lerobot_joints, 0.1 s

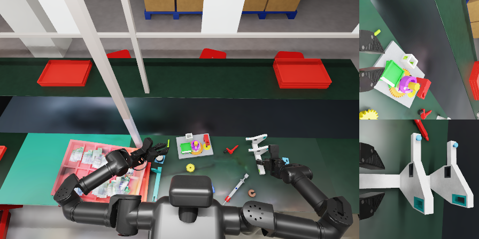R joints -83 -102 107 -114 -92 31 -11, 391 -487 62, 50 4 -87, 8 -100 0, 42. L joints -17 79 -33 -132 73 29 5, 430 139 159, 56 -57 -60, -70 -72 3, 24. Camera -89 12 1319, 53 3 -85, 3 -100 -2
{"right_j1.pos": -82.5, "right_j2.pos": -102.2, "right_j3.pos": 106.7, "right_j4.pos": -114.3, "right_j5.pos": -92.2, "right_j6.pos": 30.7, "right_j7.pos": -10.8, "right_grip.pos": 39, "left_j1.pos": -17.1, "left_j2.pos": 79.0, "left_j3.pos": -32.6, "left_j4.pos": -132.4, "left_j5.pos": 73.1, "left_j6.pos": 29.2, "left_j7.pos": 4.8, "left_grip.pos": 22}

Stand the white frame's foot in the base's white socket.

{"right_j1.pos": -82.5, "right_j2.pos": -102.1, "right_j3.pos": 106.7, "right_j4.pos": -114.3, "right_j5.pos": -92.2, "right_j6.pos": 30.7, "right_j7.pos": -10.9, "right_grip.pos": 40, "left_j1.pos": -15.4, "left_j2.pos": 81.0, "left_j3.pos": -32.8, "left_j4.pos": -132.3, "left_j5.pos": 70.7, "left_j6.pos": 24.9, "left_j7.pos": 1.3, "left_grip.pos": 23}
